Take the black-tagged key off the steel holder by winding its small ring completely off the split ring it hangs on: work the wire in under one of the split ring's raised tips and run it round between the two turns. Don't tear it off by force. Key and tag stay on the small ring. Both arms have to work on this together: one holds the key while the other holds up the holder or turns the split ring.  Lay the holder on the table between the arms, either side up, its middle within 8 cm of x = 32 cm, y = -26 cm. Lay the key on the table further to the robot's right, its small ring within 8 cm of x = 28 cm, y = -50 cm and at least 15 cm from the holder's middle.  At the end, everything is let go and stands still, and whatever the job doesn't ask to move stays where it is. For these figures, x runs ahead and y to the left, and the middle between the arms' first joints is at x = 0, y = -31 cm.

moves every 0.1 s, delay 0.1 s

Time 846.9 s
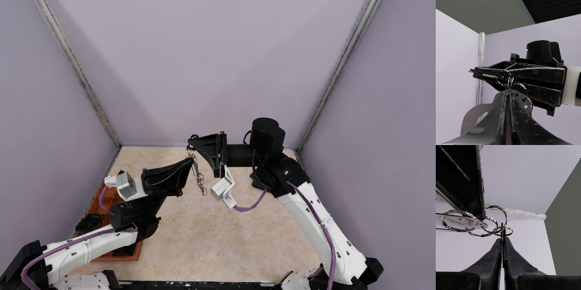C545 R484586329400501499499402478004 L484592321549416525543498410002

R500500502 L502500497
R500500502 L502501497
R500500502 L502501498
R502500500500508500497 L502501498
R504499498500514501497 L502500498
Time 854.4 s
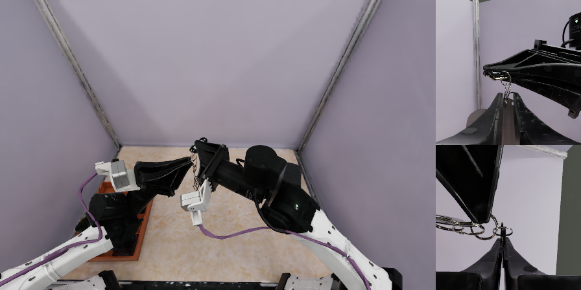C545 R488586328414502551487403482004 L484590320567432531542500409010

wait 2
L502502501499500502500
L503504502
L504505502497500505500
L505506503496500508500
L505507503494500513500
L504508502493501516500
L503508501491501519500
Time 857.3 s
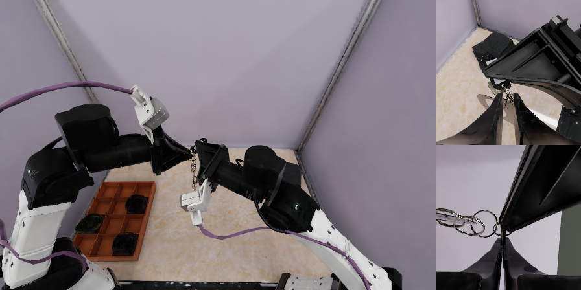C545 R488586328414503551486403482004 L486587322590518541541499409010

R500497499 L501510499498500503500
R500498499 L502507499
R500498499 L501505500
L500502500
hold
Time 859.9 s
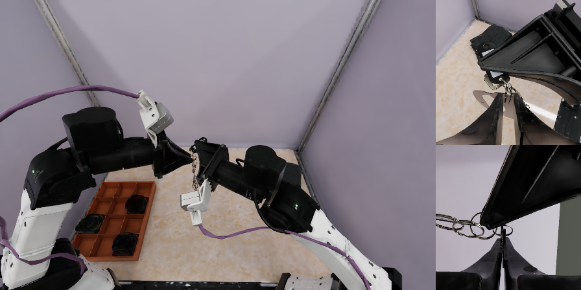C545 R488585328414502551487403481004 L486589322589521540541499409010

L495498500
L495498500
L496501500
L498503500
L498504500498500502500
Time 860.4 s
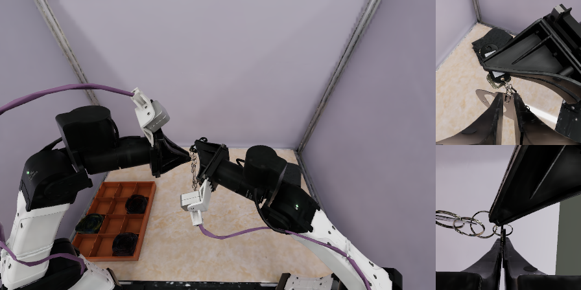C545 R488585328414502551487403481004 L486587321589519541542500409010

L498504500498500502490
L498504500498500502490
L500504501498500502495
L500505501
L501505501
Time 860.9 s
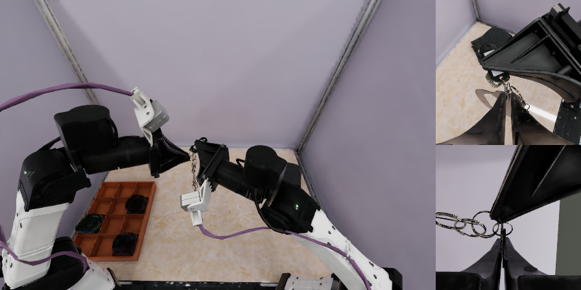C545 R488585328414502551487403481004 L485587321589521540541499409004

L501505501
L500504501
L500504501
L501504501
L501503501
L501502501
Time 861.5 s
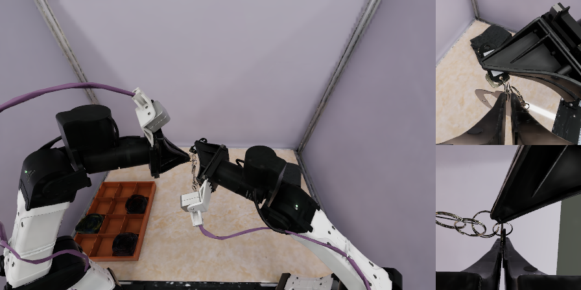C545 R488586328414503551486403482004 L485588321589521540541499409004

R501498501
R501498501
hold
R501498501
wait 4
R497500502501494501497
R494501504501489501497
R493501504501488501497
R491500504501486501497
R489500504501484502497 L498497499
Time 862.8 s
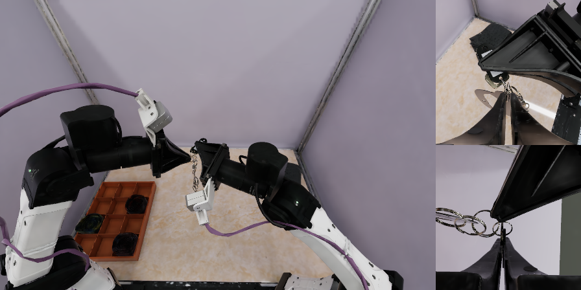C545 R488587328410503543488402482004 L486589322589523540541499409003

R488500504501484501497 L498497498
R489500504501485501497 L499497498
R490500503501485501497 L499497496
R491499502501486501497 L500496496
R491498502501486501497 L500495496
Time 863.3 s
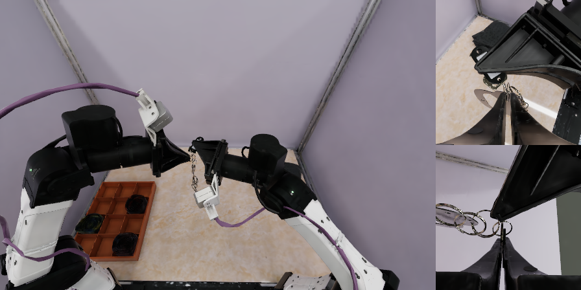C545 R486588330404502526493402480004 L485590323588524542543499410003

R492498502501490500497 L500495496
R494498502501493500497 L501495496
R495498502501497500497 L501495496
R496498502 L500495496
R496498502 L500496496
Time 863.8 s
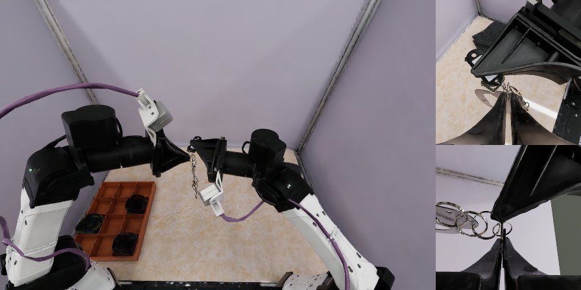C545 R485588330402501519495402479004 L485589323588524542543499410003

R496499503 L501496496
R497499503 L501497497
R498501504 L502498498
R499502504 L502499498
R499503504 L502500498
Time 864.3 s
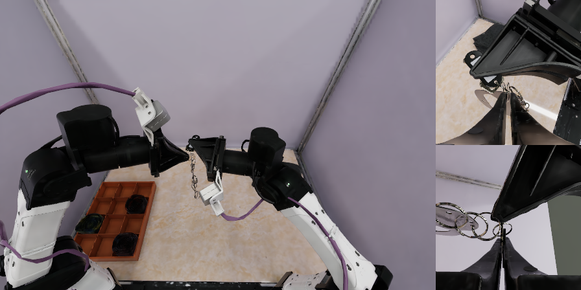C545 R484587329401500517496403478004 L484588322588522542543499410003

R500503503 L502501498
R500504503 L502501499
R500504503 L502501499
R500504503 L502501499
R500504503 L502501499
R500504503 L502501499
R500504503 L502501499
R500503503 L502501499
R500503503 L502501499
R500503503 L502501499
R500503502 L501501498
R500503502 L501501498
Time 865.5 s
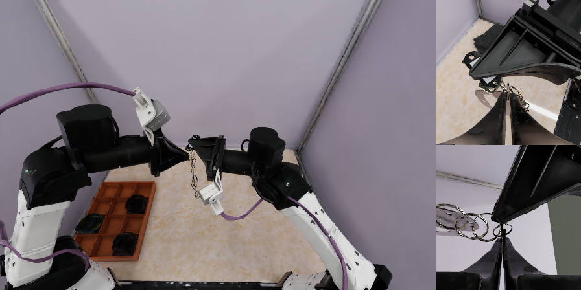C545 R484587330401501517496403478004 L485588322588522542543500410003

R500503502 L501501498
R500503502 L501501498
R500503501
R499503502499498499497 L502497499501501498498
R499503503499496499497 L502493499502501495497
R498503503499494500497 L501490499504501490498
R499501501500492500497 L499487497507501484498
R499497499501492501497 L496484494510501478497
R500494498502493502497 L494481492512502473498
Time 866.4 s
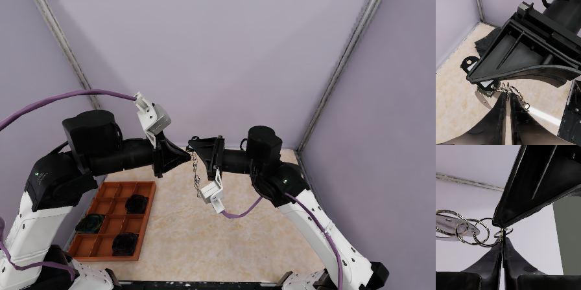C545 R483590331401503513494402481004 L485591323589515544544500410003

R503490500503495502497 L495481492512502473498
R505488501503497503497 L496480493512503474498
R506486501504498503497 L497479493510503478498
R506486501504499503497 L497481493508504482498
R506486501504498503497 L497484492507503485498
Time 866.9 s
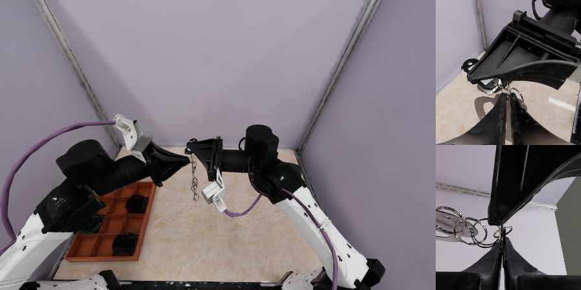C545 R482591331400504509495402482004 L484592323589491545545499411003

R504488500504498503497 L497488492506503488498
R501491498503497502497 L496492494504502491498
R501494499 L496494495502502494498
R501496500 L497495496500502496498
L497498496
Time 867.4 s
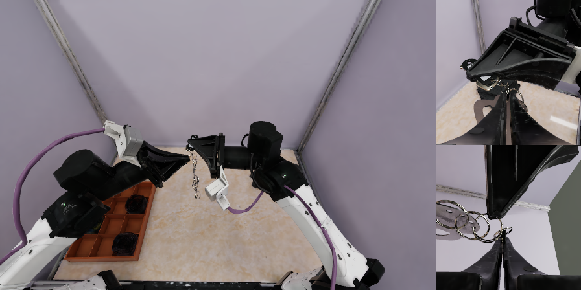C545 R483588331400501506498402479004 L484590322588480542543501410002

L497500497
R501502502 L496500497
R501502502 L497501497
R501502502 L497501498
R501502503 L498500498
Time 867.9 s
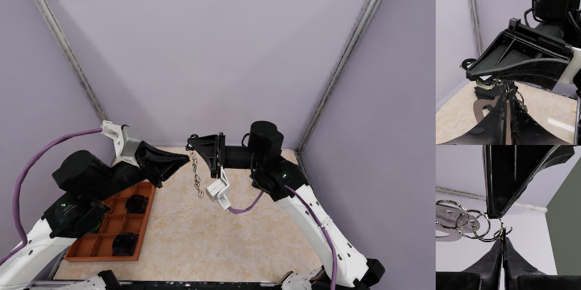C545 R483587330400501505498403478004 L484589321588478541542499409002

R501502503 L498500499
R501502503
R501502503 L498500499
R501502503
R501502503
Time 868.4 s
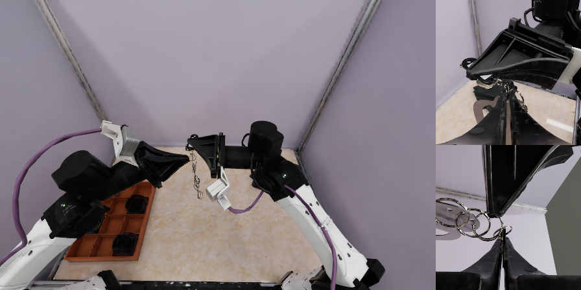C545 R483587330400501505498403478004 L484589321588478541542499409002

R501502503
R501502503
R501502503
R501502503
R501502503
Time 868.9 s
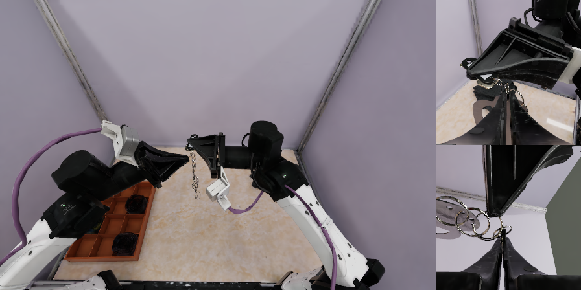C545 R483587330400501505498403478004 L483589321588478541542499409002

R501502503
R501502503
R501502503
R501502503
R501502503
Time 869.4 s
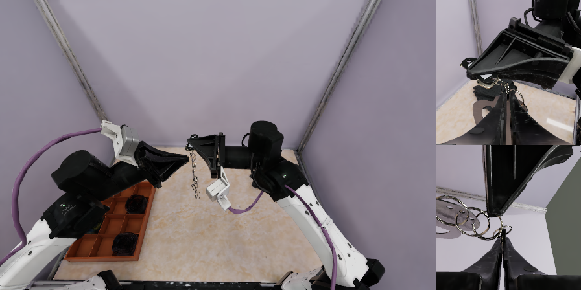C545 R483587330400501505498403478004 L483589321588478541542499409002

R501502503
R501502503
R501502503
R501502503
R501502503
R501502503
R501502503
R501503502497502503497 L499498499501500499498
R502503502496503507497 L499496499501500498498
R503504501494503510497 L498494498503500495498
R504501499493504513497 L497490497505500491498
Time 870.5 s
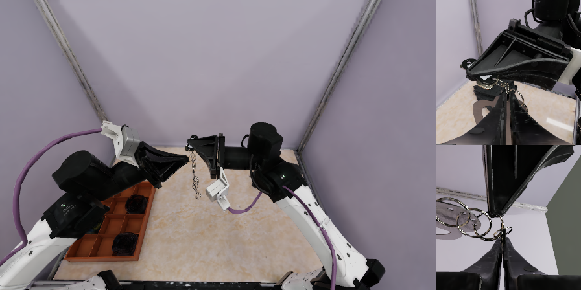C545 R483589331400498506501402480004 L484591322589479542542498409002

R504497498493504514497 L495486496509500485498
R504494498493504515497 L493482495511499481498
R503493499493504516497 L491479495513499477498
R504492499493504516497 L490478495514499474498
R505492499493505517497 L490479495515498471498
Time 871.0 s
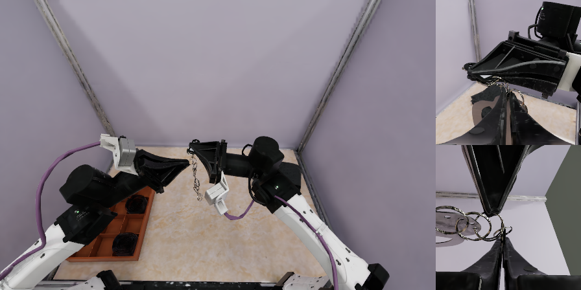C545 R484591331401486508513402487004 L483593321585464539541498409002

R505492499492505517497 L490480496515498469498
R505492498492505518497 L490480495516498469498
R505492497491505519497 L490479493516499468498
R507492496491505519497 L492481494515499469498
R507494496490505519497 L492484494514499470499
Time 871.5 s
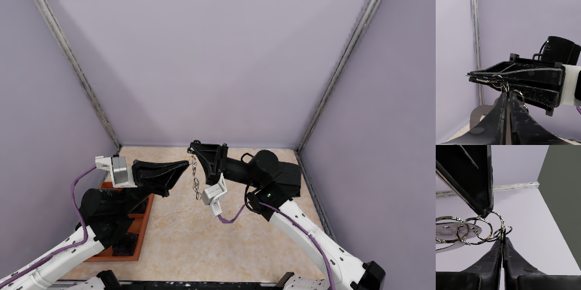C545 R485592332406471515529404494004 L482594321571438532541500409002

R506495495489503519497 L492486494512499473498
R504497494489502519497 L492488494510499475499
R503499494488501519497 L493490495507499479499
R503501494488500519497 L495492495506499482499
R503502494490500514497 L494493496503499486499
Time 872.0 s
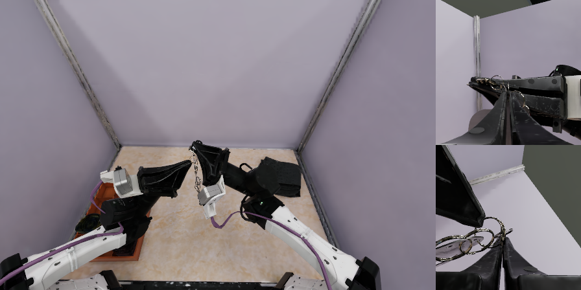C545 R486591332414454523548412500004 L483594321558422524541502409002

R501503495492499509497 L494494498502499489499
R500504496494499505497 L494494499500499492499
R499505497495499503497 L495495500500499493499
R499506498495499502497 L496497501499499493499
R499506498495499501497 L496497501499498494499
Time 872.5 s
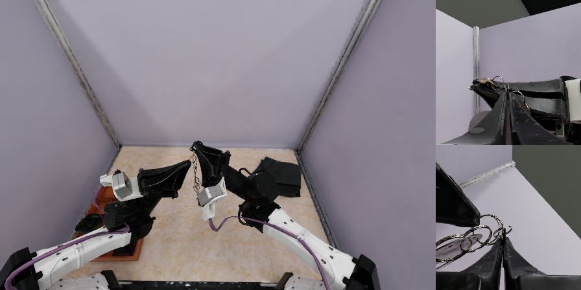C545 R487590331418448524554416503004 L482593320554419522541503409002

R499506498496499501497 L496497502499498494499
R498505498497499500497 L497498502499498496499
R498504497 L496497501500499497499
R498503497 L496497501
R497503496500498498497 L496497501
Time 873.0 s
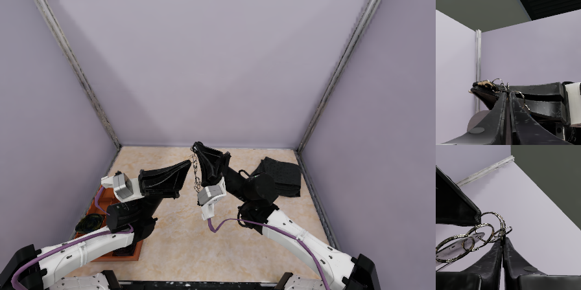C545 R487590332420447527556417505004 L482593320551417523541500409002

R497504497500498497497 L497498501
R497504498500498497497 L498498502
R497504498500498497497 L498499502
R497503498 L498499502
R497503498 L498499502
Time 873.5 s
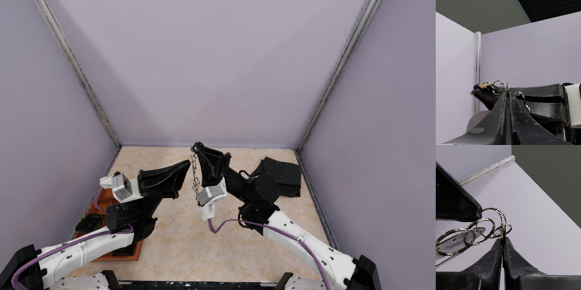C545 R487591332419448527556417506004 L482592320551417522541500409002

R497502498 L499499502
R498501498 L499499502
R498501498 L499499502
R498500498 L499499502
L499500502
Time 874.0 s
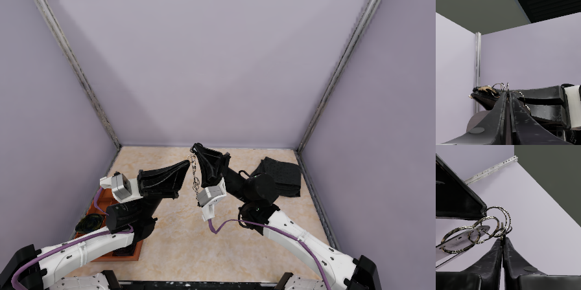C545 R486591331418449527555416507004 L482592319550416522541500409002

L499500502
L500500502
L500500502
L500500502
R500500499497501506497 L500500502
R501502498494502512497
R501503498490502517497
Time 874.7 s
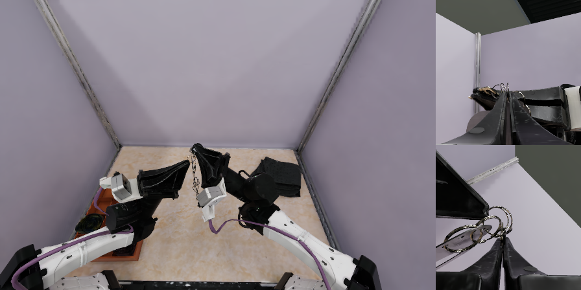C545 R486592331418448526555417506004 L482592319550416522541500409002

R502504498487503521497
R501504498486502522497
R501505500485503523497
R501505501485502523497
R501506500484502523497
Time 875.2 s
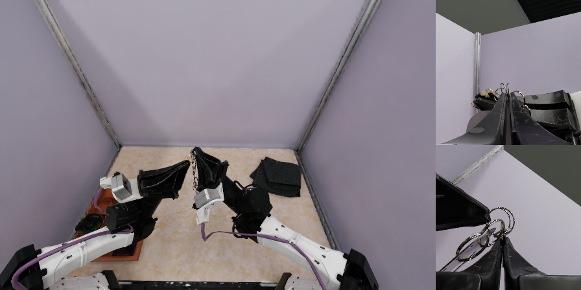C545 R487593330431437537570430513004 L482592319550416522541501409002

R500507500485501522497
R500508499486501521497
R499508499487500519497
R499509498487500518497
R498508498490499514497
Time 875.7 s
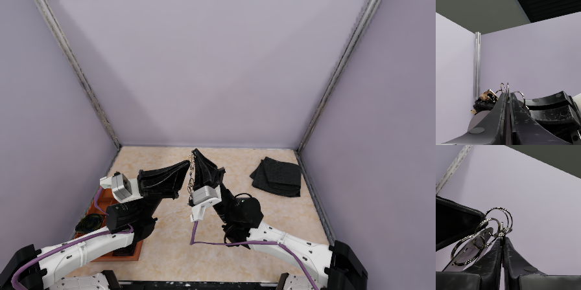C545 R487595331449430550585452519004 L482592320551417522541500409002

R498506498493498510497
R498505498496498506497
R497504497498497504497
R497503496498497504497
R496503496499497503497
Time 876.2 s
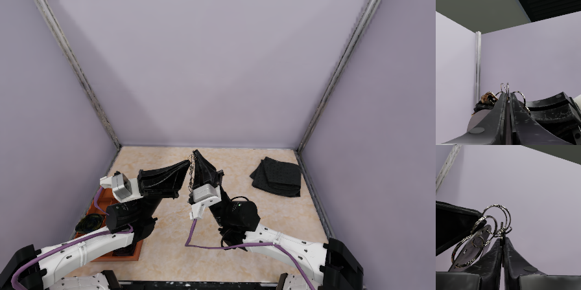C545 R487596331454430554588458520004 L482592320551417523541500409002

R496503496499498503497
R497502497
R498501498
R498501498
R497501499
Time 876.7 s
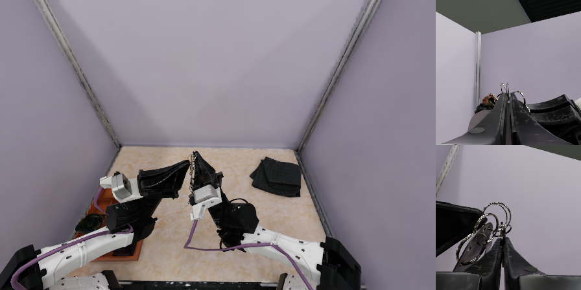C545 R487596331456429555590462522004 L482592320551417523541500409002

R497501499
R497501499
R497501499
R497501499
R498501499
R498501499
R498501499
R498501499
R498501499
R498501499
R498501499
R498501499
R498501499
R498501499
R498498501504498498497
R498495503507498498497
R498495504508498497497
R498495505508498497497
R498496505507498497497
R497496505507498497497 L501502500
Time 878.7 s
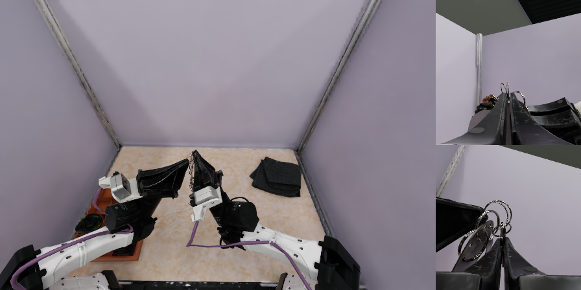C545 R487596331453426549588458521004 L481592320550416523542500409002

R498496504505499498497 L502502500
R498497504503499499497 L502502499
R499497504 L502502499
R499497504 L502502499
R499497504 L502502500
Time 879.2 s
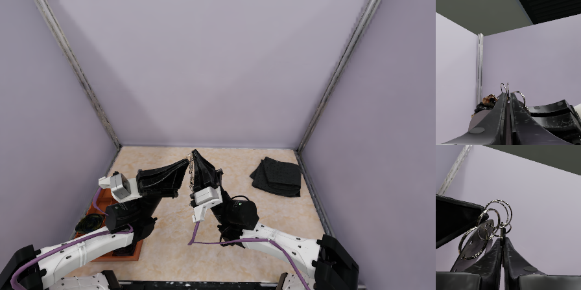C545 R487595331452425546588457521004 L481592320549416523542500409002

R499497504 L502502500
R499497504 L502502500
R500498503 L501502500
R500500503 L502502500
R501500503 L502502500
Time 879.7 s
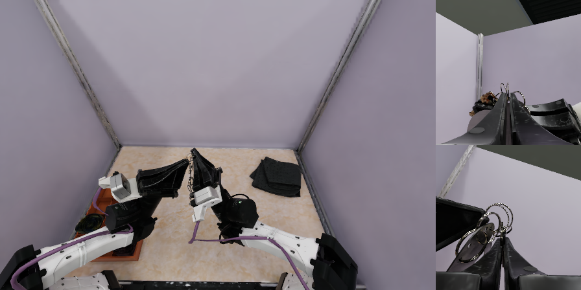C545 R486595331451425544587456521004 L481592320549416523542500409002

R502500502 L501501500
R502500502 L501502500
R502500502 L501502500
R502500502 L501501500
R502500502
R502500502
R502500501
R502499501
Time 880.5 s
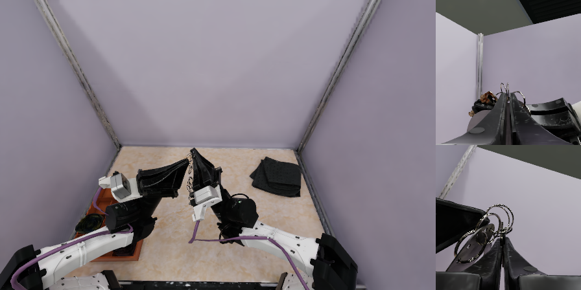C545 R486595331451425544587456521004 L481592320550416523542500409002

R502499501
R502499501
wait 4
R501500501
R501501502
R501501502
R500502502
R500503502
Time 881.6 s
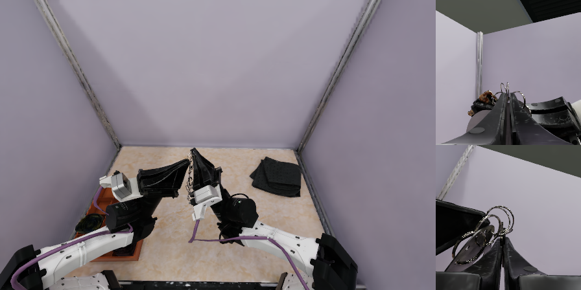C545 R486595332451425545587456521004 L481592320550417523542500409002

R501504502
R501504503
R501504503
R501504503
R501504502
R501504503
R501504502
R500504502
R500504502
R500504502
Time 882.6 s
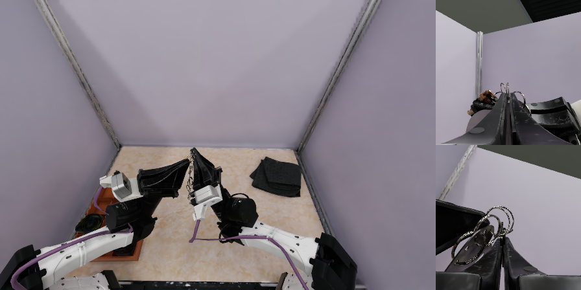C545 R486595332451425544587456522004 L482592320550417523542500409002

R500504501
R500504501
R500504501
R500504501
R500503501
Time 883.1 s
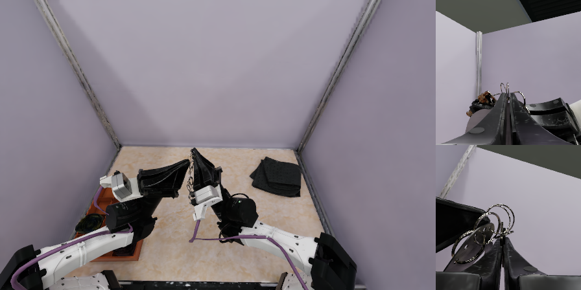C545 R485597333450426545587455522004 L482592319551417522541501409002

R502497498 L498500502
R505491495502500503497 L497500504498498498499
R505490495503500503497 L498500504498497498499
R505490495503500503497 L499500504498498499499
R505490495503500503497 L499500504498498499499
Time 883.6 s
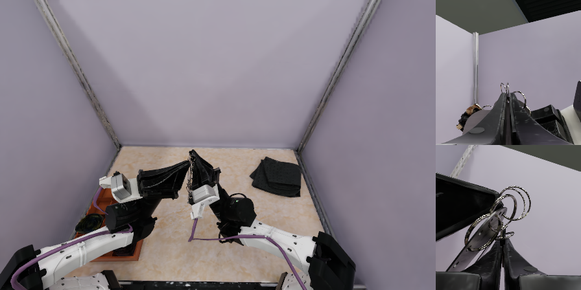C545 R485598334449427546586454522004 L482592319551417521540502408002

R505490495503500503497 L499500504
R505491495503500503497 L499501503
R504492496502500502497 L500501502
R503493497
R502494497
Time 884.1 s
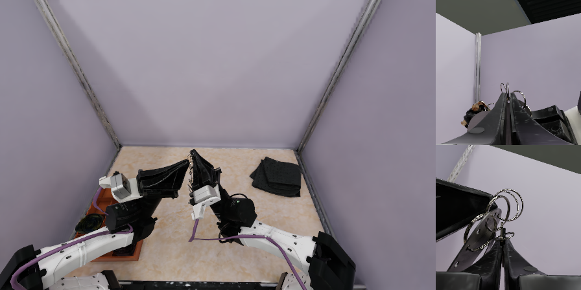C545 R485597333450426545587455522004 L481592320550416523541500409002

R502494498
R503495498
R503495499
R502495498
R500497499
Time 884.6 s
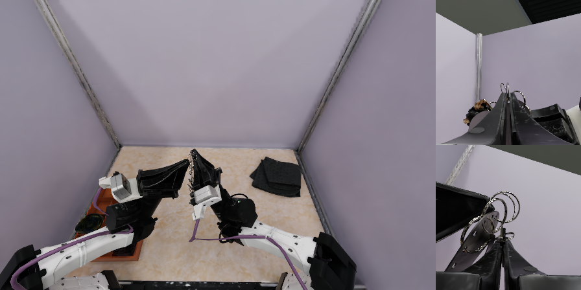C545 R486597333451425545587456521004 L481592320550416523542500409002

hold
hold
hold
hold
R499502501
